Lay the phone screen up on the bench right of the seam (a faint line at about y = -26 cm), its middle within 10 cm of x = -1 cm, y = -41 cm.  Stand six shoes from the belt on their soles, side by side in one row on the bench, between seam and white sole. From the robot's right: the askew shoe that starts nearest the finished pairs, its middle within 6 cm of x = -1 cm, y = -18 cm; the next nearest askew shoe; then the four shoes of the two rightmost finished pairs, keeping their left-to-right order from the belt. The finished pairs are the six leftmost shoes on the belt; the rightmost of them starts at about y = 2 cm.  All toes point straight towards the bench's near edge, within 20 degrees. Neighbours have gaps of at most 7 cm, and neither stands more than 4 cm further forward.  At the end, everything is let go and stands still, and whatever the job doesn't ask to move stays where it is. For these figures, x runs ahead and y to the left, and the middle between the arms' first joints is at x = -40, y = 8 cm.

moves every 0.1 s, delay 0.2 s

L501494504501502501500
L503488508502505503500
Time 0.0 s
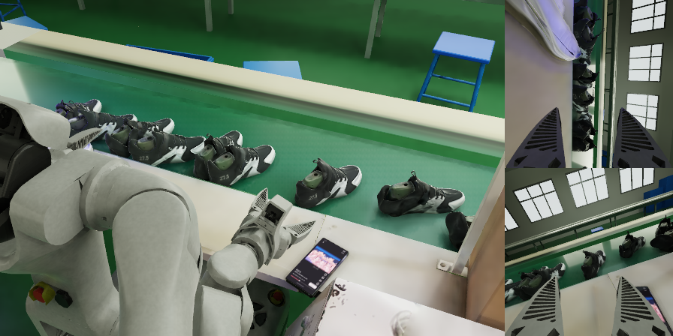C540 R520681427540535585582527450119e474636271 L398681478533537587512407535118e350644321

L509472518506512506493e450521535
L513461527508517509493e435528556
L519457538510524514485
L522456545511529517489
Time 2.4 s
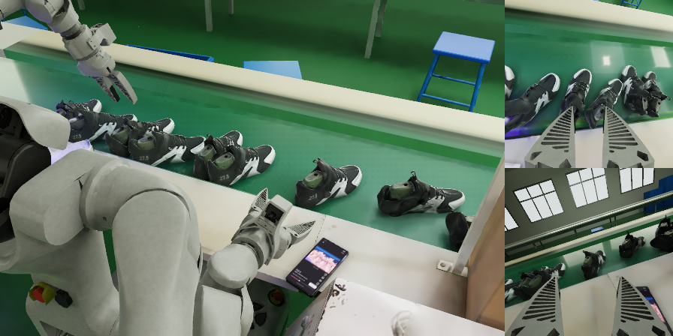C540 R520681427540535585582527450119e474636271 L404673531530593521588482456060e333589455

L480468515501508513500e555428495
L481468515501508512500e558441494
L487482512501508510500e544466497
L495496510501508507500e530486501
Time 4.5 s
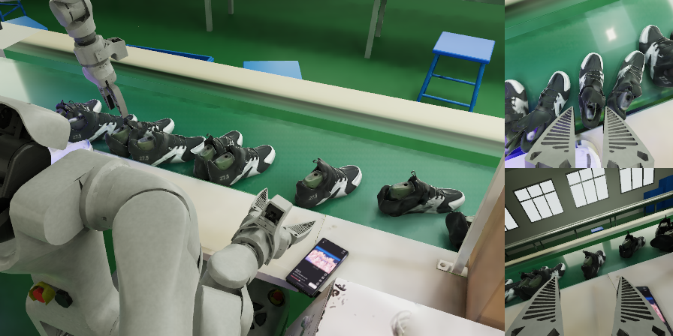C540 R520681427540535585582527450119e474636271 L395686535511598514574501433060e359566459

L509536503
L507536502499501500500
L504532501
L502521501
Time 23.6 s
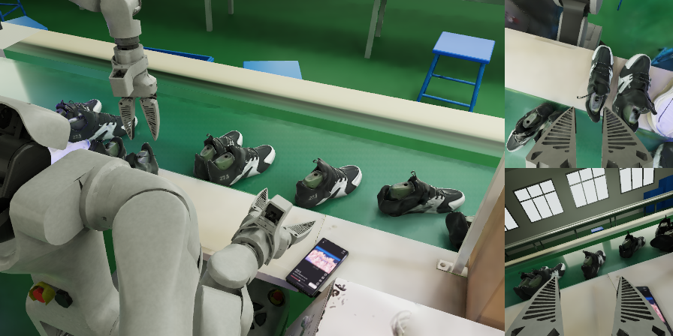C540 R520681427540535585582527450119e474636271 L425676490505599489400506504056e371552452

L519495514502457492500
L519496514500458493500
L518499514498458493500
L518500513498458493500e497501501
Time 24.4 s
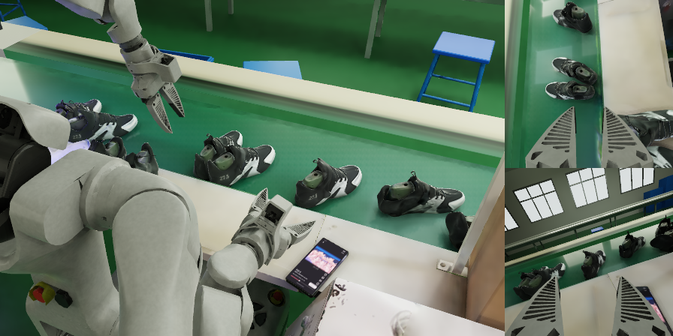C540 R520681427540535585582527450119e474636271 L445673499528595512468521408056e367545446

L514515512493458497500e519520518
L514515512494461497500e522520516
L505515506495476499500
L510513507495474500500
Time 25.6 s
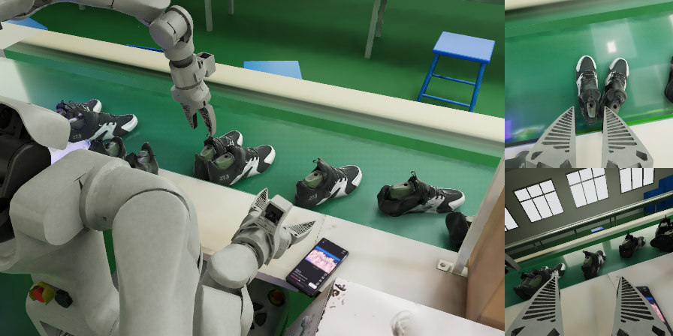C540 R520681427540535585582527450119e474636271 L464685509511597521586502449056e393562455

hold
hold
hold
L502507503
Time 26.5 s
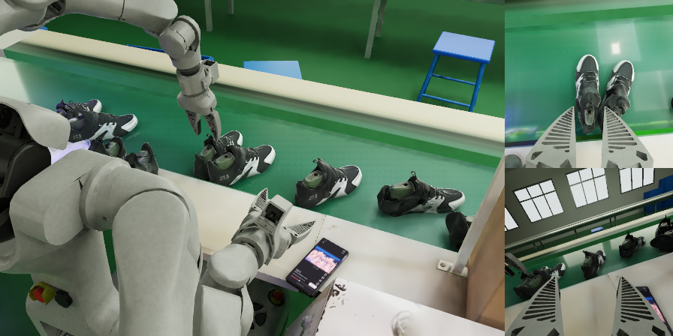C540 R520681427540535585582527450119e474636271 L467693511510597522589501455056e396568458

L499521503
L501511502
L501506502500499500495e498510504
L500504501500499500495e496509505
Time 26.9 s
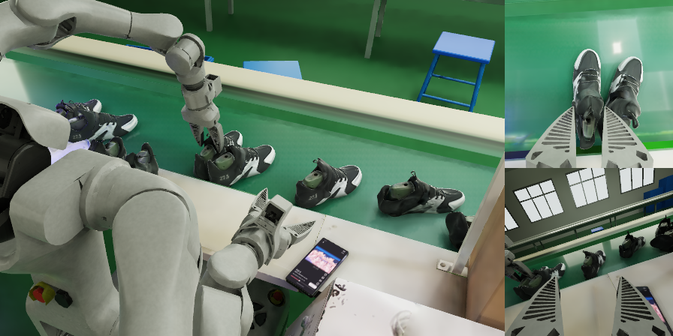C540 R520681427540535585582527450119e474636271 L467703512509597521590501456056e397577461

L497504501499500500460
L498502501500500500460
L499501500500500500480
L500500499500500500484
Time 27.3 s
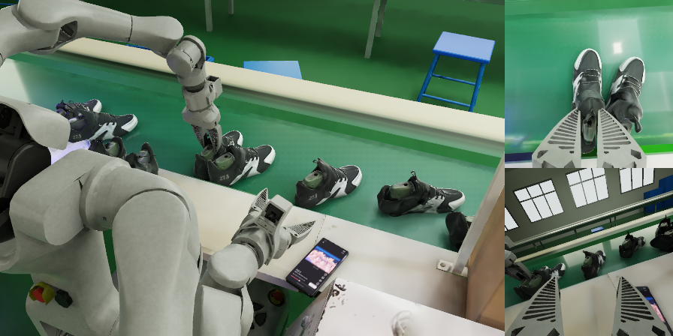C540 R520681427540535585582527450119e474636271 L467704513509597521590501457030e396580462

L500500499500500500484
L500501499500500500484
L500499501
L500497502
L499490503
L498484504
L499477506
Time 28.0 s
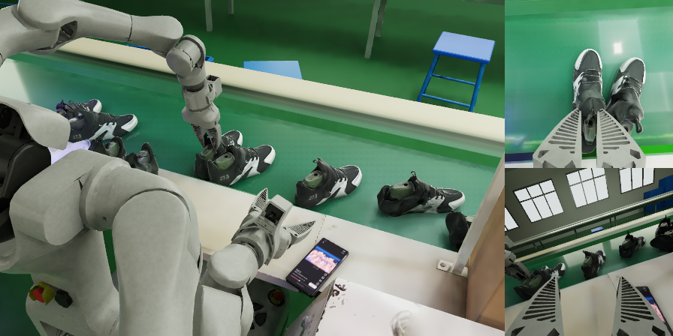C540 R520681427540535585582527450119e474636271 L467704513509597521590501457028e396579462

L500473506
L501477504
L500483504e496496500
L500490503e496499501
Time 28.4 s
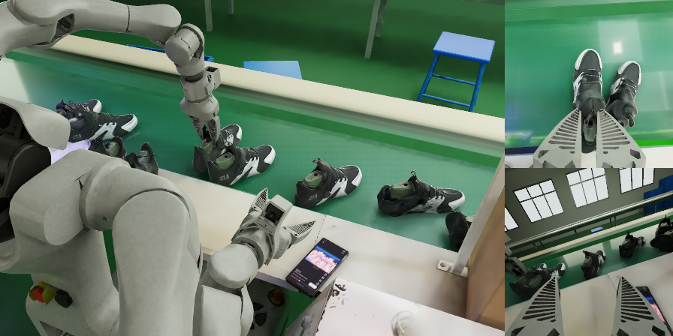C540 R520681427540535585582527450119e474636271 L467697514509598520590501457028e396576461

L499497502
L498500502
L499499502
L499499502
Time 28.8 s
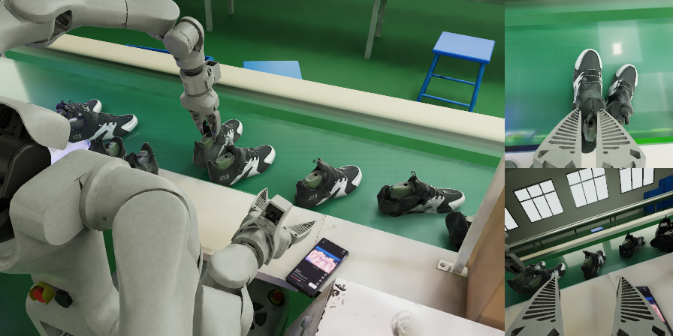C540 R520681427540535585582527450119e474636271 L467694514509597521590501457028e394575461

L499498502
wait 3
L499493500
L497486499
L495470497500502500490
L493457495
L493447494502509499490
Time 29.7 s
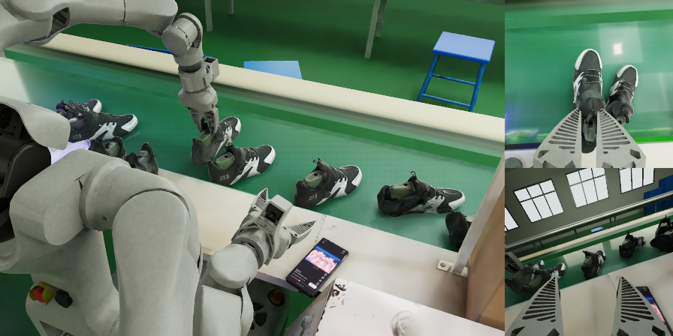C540 R520681427540535585582527450119e474636271 L466690515509597521590501457028e393573461

L493444492504515498490
L494452490505522499490
L495461489505528499490e478476490
L496477486503531500490e481489496
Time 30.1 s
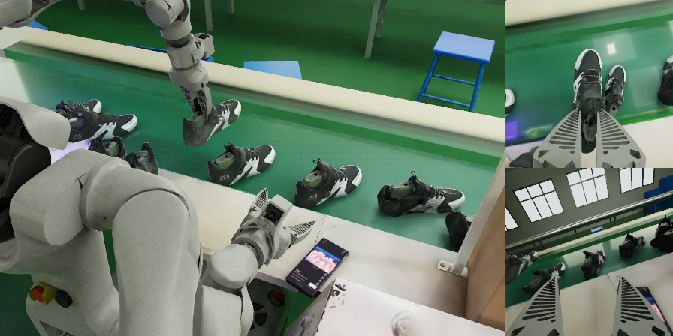C540 R520681427540535585582527450119e474636271 L463671512513597523582502443028e385563458

L497486485503532502490
L496498483501533503490
L493508481500533504490
L493510482500535505490
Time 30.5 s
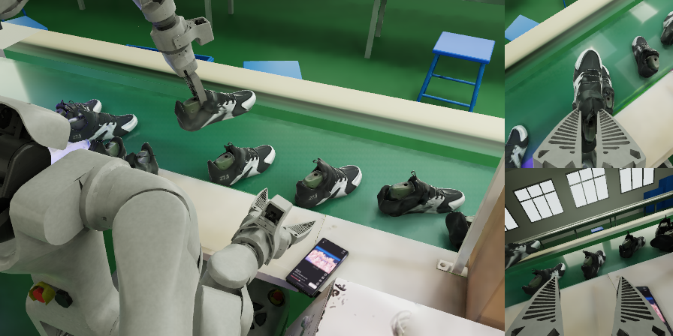C540 R520681427540535585582527450119e474636271 L463659508523595522549508413028e377559457

L496504480501540504490
L497500478501546505490e490480488
L497497476502551505490e491477486
L494495472503555506490e491480488
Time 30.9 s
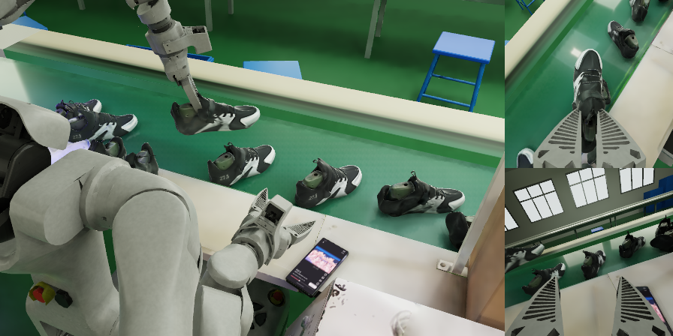C540 R520681427540535585582527450119e474636271 L461663505526596514517510402028e373562458

L489496469503556507490e491487491
L485501468502551507490
L489504472500542504490
L491507475499535503490
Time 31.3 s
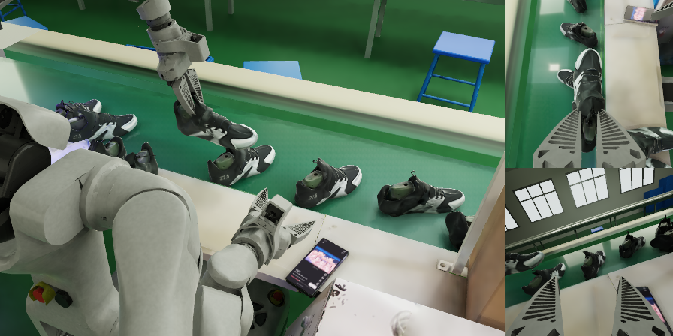C540 R520681427540535585582527450119e474636271 L459663498525597501456512411028e371557456

L488511475499534503490
L486513473499534503490
L486514473499535504490e510501501
L486515474498535504490e516500500
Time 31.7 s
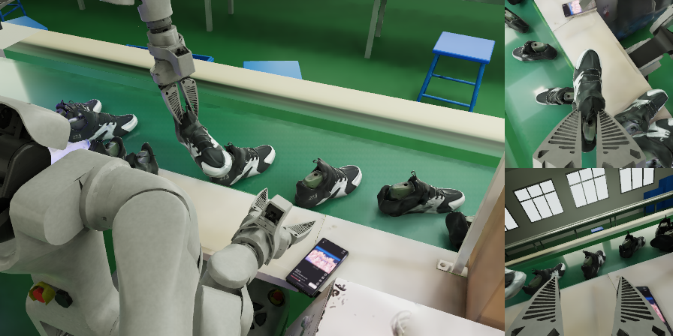C540 R520681427540535585582527450119e474636271 L455665488517598491417509446028e370559457

L487513475499535503490
L487519477498534503490
L486526476496534504490
L489531480496530503490e528514505
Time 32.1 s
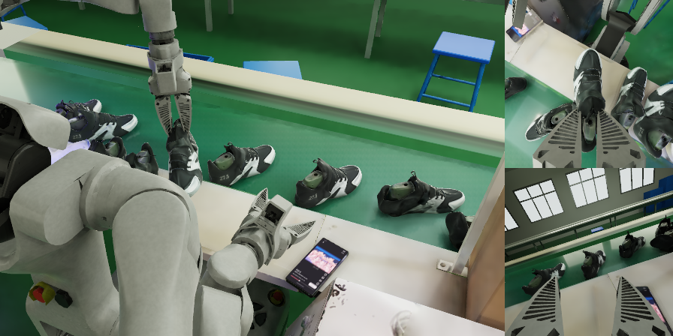C540 R520681427540535585582527450119e474636271 L449671480506599484400504491028e375561458

L490535483496526502490e530513503
L494531489497518502490
L497529491497511501490
L497524494498505501490
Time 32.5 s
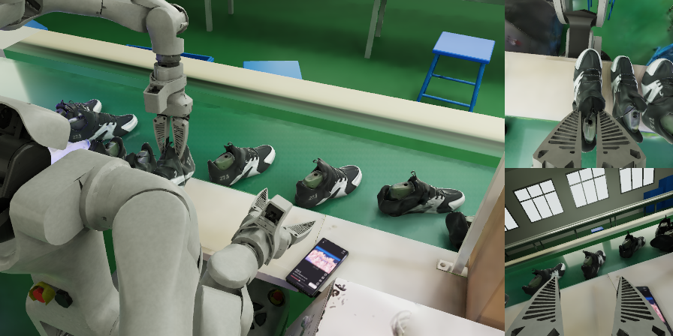C540 R520681427540535585582527450119e474636271 L445683474495598480405501530028e383567460

L498517494e515498496
L499510496e517491492
L502500499
L503497498
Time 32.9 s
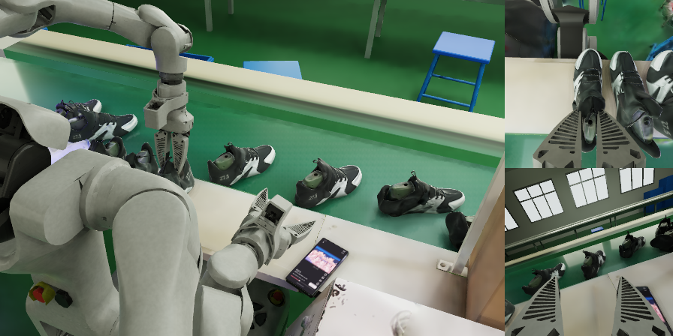C540 R520681427540535585582527450119e474636271 L444693472492597478407501535028e389571461

L499499498
L499499498
L499500498
L500500498
hold
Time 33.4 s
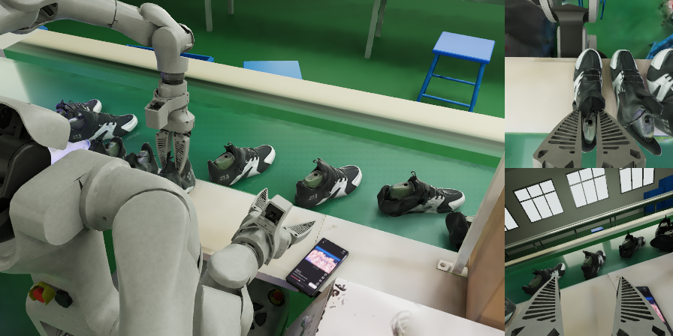C540 R520681427540535585582527450119e474636271 L444693473492597479407501536028e391569460

hold
hold
hold
R499497503501497498500 L500499500500500500530
R497494506502493495500 L500498500500500500530
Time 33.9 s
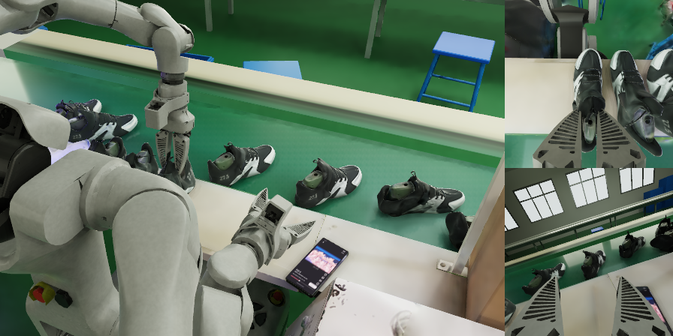C540 R520681427540535585582527450119e475636271 L444692472492597478407501536028e391569460

R495488512504486489500 L500493502501500500522e508490492
R492485516505481485500 L500489503501500500505e511487490
R490484520506475482500e522506505 L502474507
R489484524507472480500e528516512 L500465510
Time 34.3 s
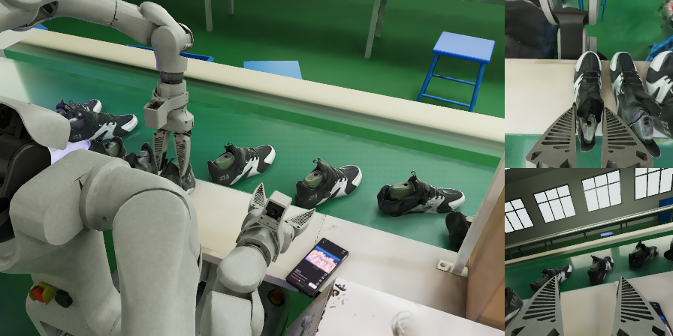C540 R519677432531527591591520464119e479635271 L444691472492597478407501536056e392567458

R491486525508471478494 L489464515
R490487526509469477494 L480465517e496482490
R490489526508469476494 L466472520e489482491
R491490527508469475500 L460475522
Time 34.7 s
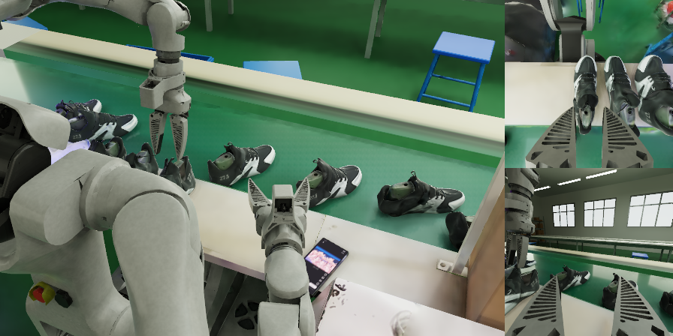C540 R513671441496513599600494505114e492640277 L441679476492597478407501536056e391561455

R491491526507469476495 L453480521
R492492525506469476500 L449482520
R494493522505472476500 L454485518e482493498
R497492520505474476500 L459487517e489494497
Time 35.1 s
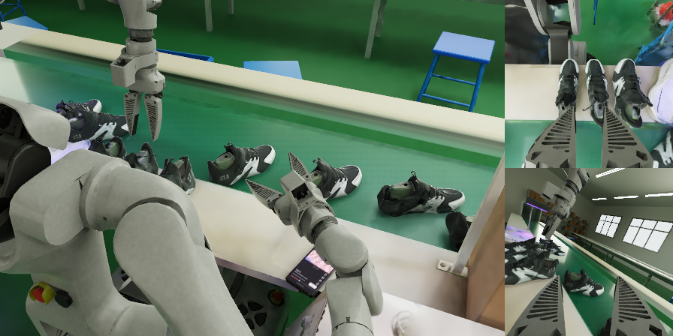C540 R508670450456512589581461545108e516646295 L424670483492597478407501537056e383556454

R497493516504477478500 L474488513
R501489516505480480500e529494554 L483492508
R502489513505480481494e520504554 L490497504
R505484515506481480494 L496499503
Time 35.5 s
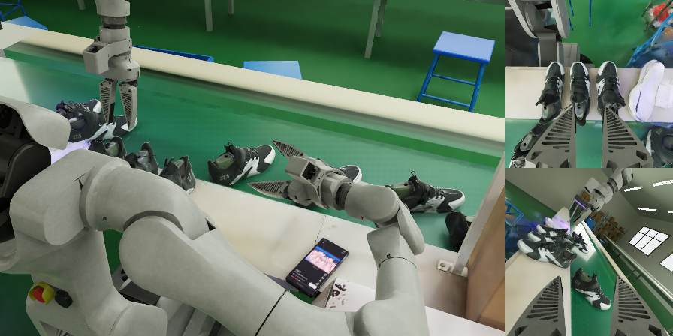C540 R504671455432525569546441566107e534643318 L410665489493597478407501536056e378554453

R508481514506481478495 L498500502e507500499
R508483511506480478500 L498501501e507499499
R509485506505480479500
R509486503505481480500e520464538
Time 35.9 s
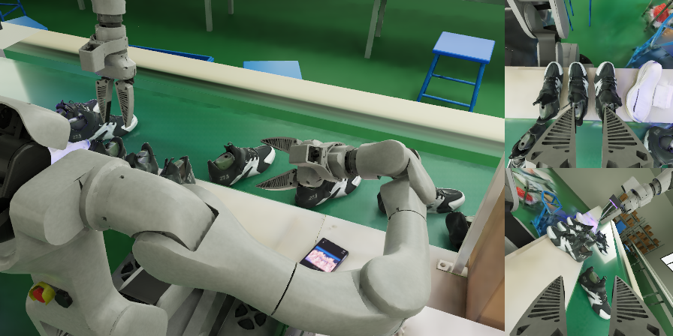C540 R504672457424544548507432573100e540643339 L409665489493597478407502536056e377554453

R516486498505485481500
R522482495505487482500
R522486489502489483500
R524484488502490483500
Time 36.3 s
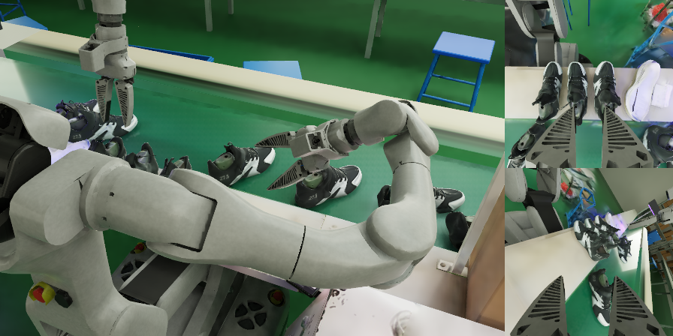C540 R506674454428563529471434569099e546634353 L408664490493597479407501537056e378553453

R525485484501491483500
R525486482501491483500
R526487480500492484500
R526489478498494484500
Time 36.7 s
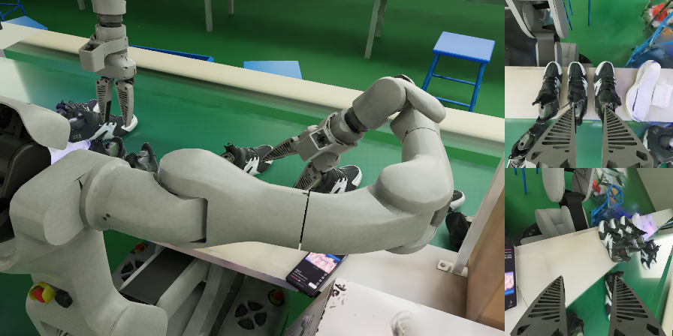C540 R513675444440578516448446566099e550617353 L408665489493597479407501536056e378553453

R528493475497494482500
R529497473496494482500
R530504470495495481500
R531510467493496480500
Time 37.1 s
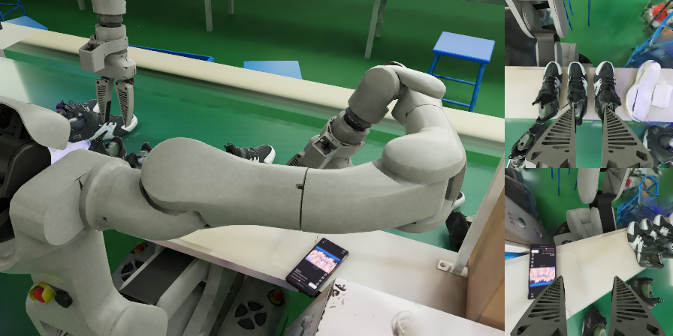C540 R523679429457590502431466564099e550604349 L408665489493597479407501536056e378553453

R525517472494497483500
R520521479495498486500
R510530483496499492500e499498497
R504533490498499496500
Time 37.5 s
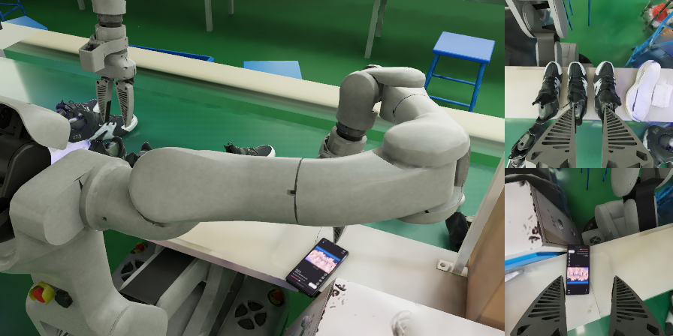C540 R535687415482598490423492563099e550596345 L408665489493597479407501536056e378553453

R501528496
R497527495
R497519497e501493504
R497513498e501488505
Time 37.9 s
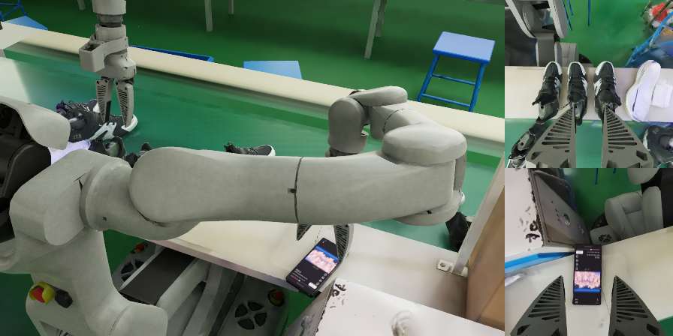C540 R537699411488598488421498562099e549597344 L408665489493597479407501536056e378553453

R503502503
R503500502
R502500501
hold
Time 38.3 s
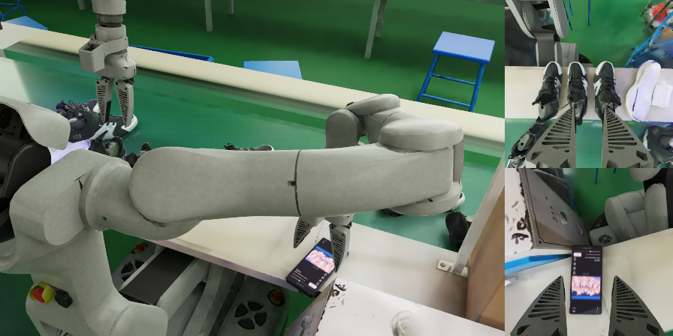C540 R536704410487598487421498562099e550595345 L408665489493597479407501536056e378553453

R504504500500502500500
R507509500500504500500
R505515498499504500500
R502518497
R501514498
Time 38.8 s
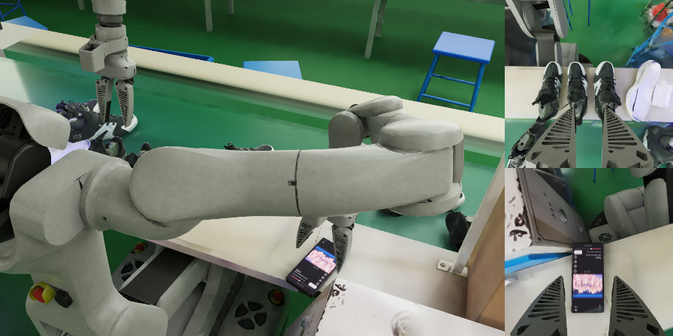C540 R537706410487598488423498564099e550596345 L408665489493597479407501536056e378553453

R500508499
R500504500500501499492
R501503500501501499492
R500502499500500500463
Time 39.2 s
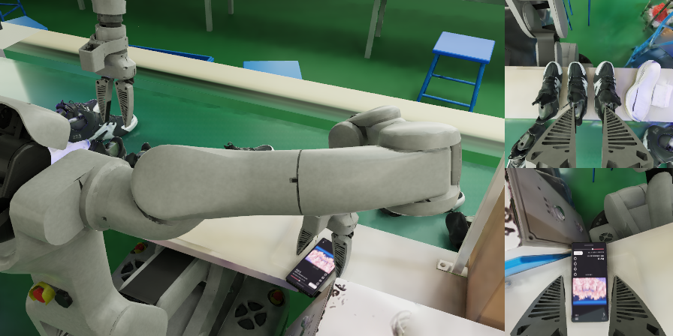C540 R537710410487598487424498565097e550597346 L408665490493597479407501536056e378553453

R500500500500500500466e500496502
R500500500500500500485
R500500500500500500486
R500500500500500500486
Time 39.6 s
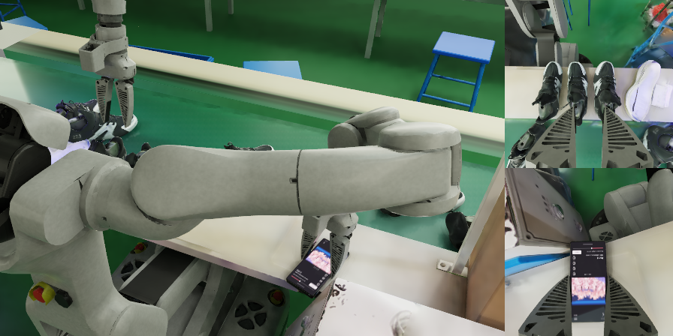C540 R538711410487598488424498566072e550597346 L408665490493597479407501536056e378553453

R500496500
R500492500
R499487500
R498483500
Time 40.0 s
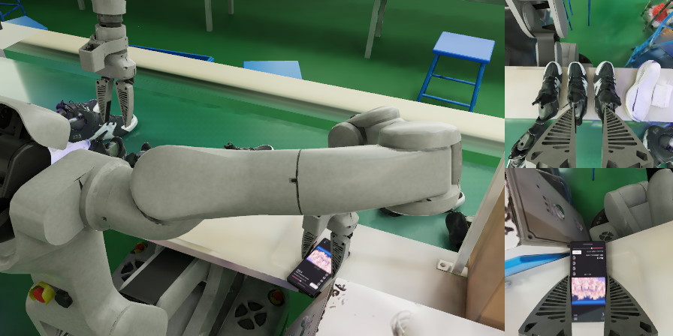C540 R538710410487598488425499566072e550596345 L408665490493597479407501536056e378553453

R498488501
R499496501
R498499499
R498500498
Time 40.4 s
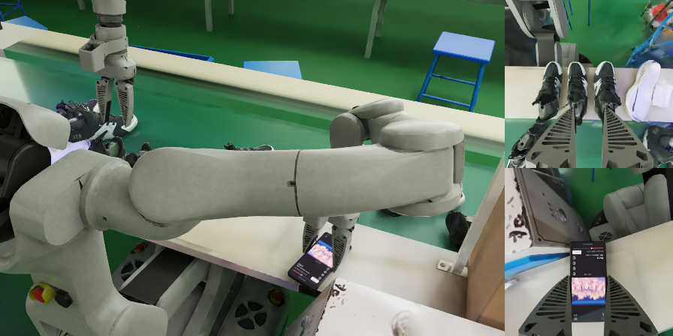C540 R538706410488599488425498566072e550595345 L408665490493597479407501536056e378553453

R498500498
R498500499
hold
hold
R503499504
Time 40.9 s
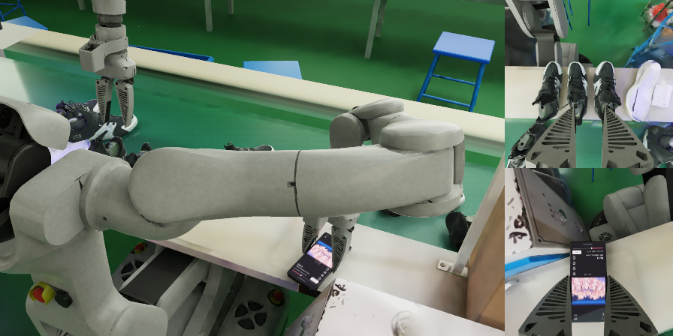C540 R538706410487598488425498566072e550595345 L408665490493597479407501536056e378553453

R508498509
R523497514
R534498516
R545500511
R551501505
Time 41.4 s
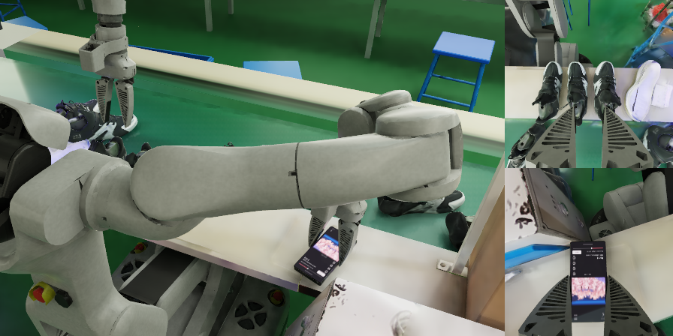C540 R544704414487598489424497565072e550593350 L408665490493597479407501536056e378553453

R547507502
R539513502
R526517500
R515518499
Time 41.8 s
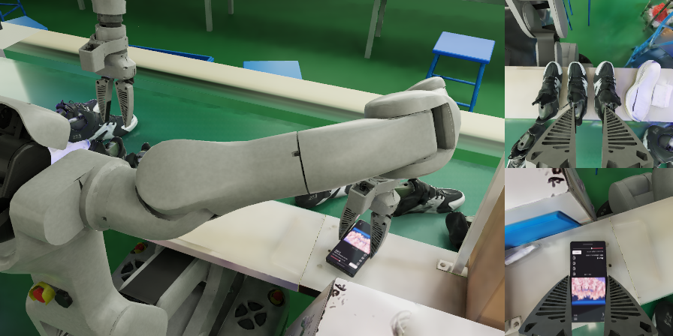C540 R562704419487599489424497565072e550595360 L408665490493597479407501536056e378553453

R506513499
R503508499
R501504500
hold
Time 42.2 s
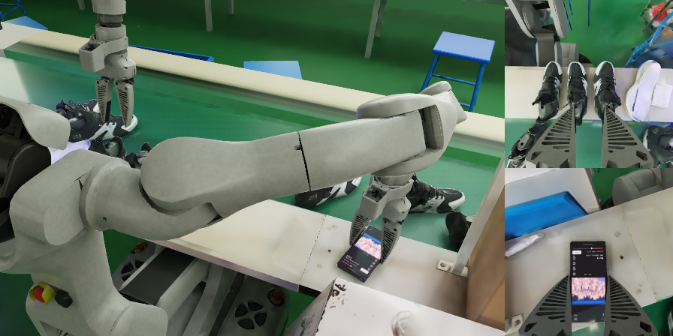C540 R568709419487598488425498566072e550599366 L408665490493597479407501536056e378553453

hold
hold
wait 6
R501499500500500500526
R501498500500500500526
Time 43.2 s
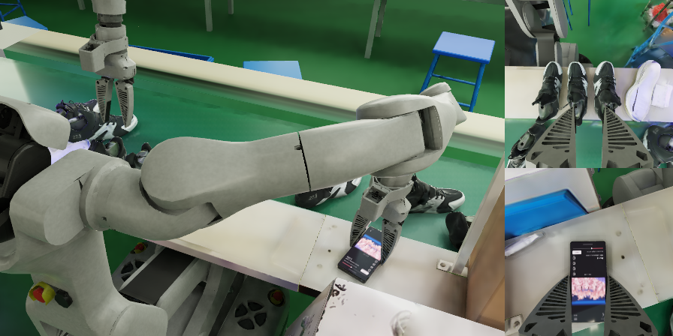C540 R568710419487598488425498566072e550599366 L408665490493597479407501536056e378553453

R501494501500500500512
R502489502
R503476507500499500479
R504466509500498500482
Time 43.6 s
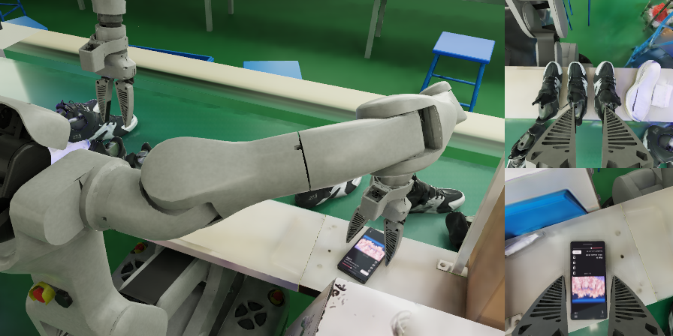C540 R568709420487598488425498566093e550599366 L408665490493597479407501536056e378553453

R496459518502489498481
R488457523504482496489
R473460532507472494492e497474497
R464464536508464492500
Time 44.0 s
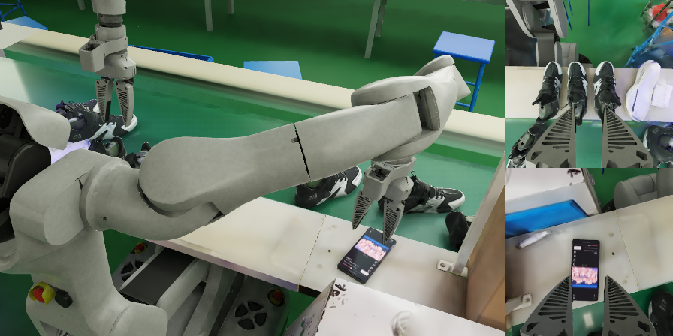C540 R567696425489599489419498558063e549593369 L408665490493597479407501536057e378553453

R455471541507460493500
R453481538504458494500
R450488539501457493500
R449493538498457492500
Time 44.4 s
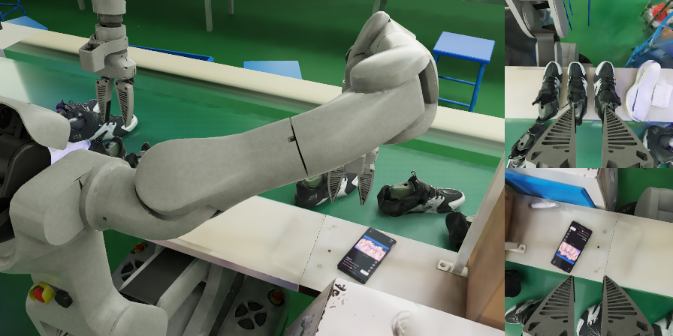C540 R552684440504600497401504510058e547585372 L408665490493597479407501536057e378553453

R449501535496456492500
R449504534495456492500
R447505535494456493500e469475537
R445504538494455493500e462467535
